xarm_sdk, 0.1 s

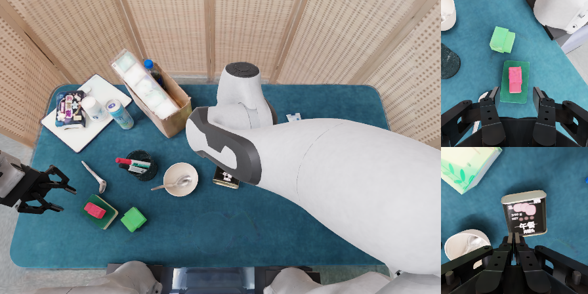R 391 -15 150, -24 8 -97, -37 -93 1, 1. L 238 442 153, -21 -41 -89, -89 45 1, 46. Camera 151 -4 855, 36 0 -93, 4 -100 2
right.set_servo_cartesian([391.0, -15.1, 149.7, 179.3, 14.6, -21.6])
right.set_gripper_position(13)
left.set_servo_cartesian([237.9, 441.8, 153.5, 179.6, -27.7, -116.5])
left.set_gripper_position(456)

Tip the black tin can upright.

right.set_servo_cartesian([397.0, -40.1, 147.0, 179.9, 9.6, -13.5])
right.set_gripper_position(3)
left.set_servo_cartesian([237.7, 441.7, 153.6, 179.6, -27.7, -116.5])
